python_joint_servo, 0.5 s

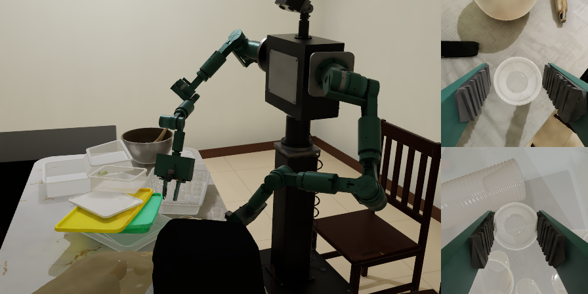R joints -42 85 34 -55 39 59 5, 497 -24 44, 28 33 -90, 77 -63 0, 41. L joints 75 46 -45 -102 -42 47 0, 390 340 41, 32 -46 -83, -82 -57 0, 54. Camera 902 1676 888, -32 -88 -34, -94 34 0
right.servo_j([-0.738, 1.487, 0.588, -0.965, 0.677, 1.025, 0.080])
right.gripper.move(0.041)
left.servo_j([1.306, 0.800, -0.787, -1.775, -0.740, 0.823, -0.001])
left.gripper.move(0.054)

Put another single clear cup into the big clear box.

right.servo_j([-0.739, 1.488, 0.588, -0.962, 0.676, 1.021, 0.079])
right.gripper.move(0.048)
left.servo_j([1.306, 0.801, -0.787, -1.774, -0.740, 0.821, 0.000])
left.gripper.move(0.039)
